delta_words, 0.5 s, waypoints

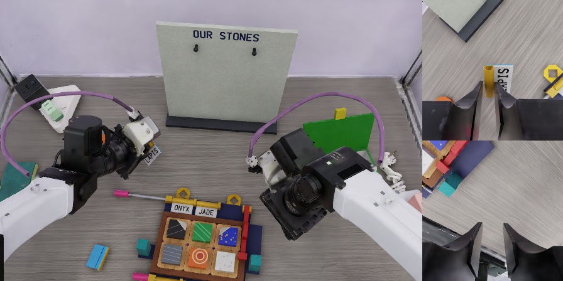R 165 731 265, -15 98 14, 77 3 63, 26. L -147 744 452, 59 48 64, 61 26 -75, 12. Camera 861, 0 84 54, 100 -1 0

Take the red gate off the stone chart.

R left 50 down 26 away 19 cw 29 tipright 1 open 1 L left 70 up 54 away 37 tipaway 15 ccw 13 tipright 20 close 12
